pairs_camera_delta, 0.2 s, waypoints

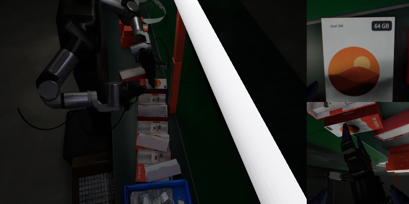R -85 -96 1260, 28 -20 94, -93 -28 23, 79. L 6 -134 1512, 29 60 75, 0 78 -62, 103. Camera 1177, 0 -62 -78

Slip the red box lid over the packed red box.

R: position x=+1 y=+0 z=-1 rotation rx=-0.3 ry=-0.2 rz=-0.4 grip=+1 | L: position x=+0 y=+15 z=+20 rotation rx=+0.0 ry=+0.0 rz=-0.1 grip=+1
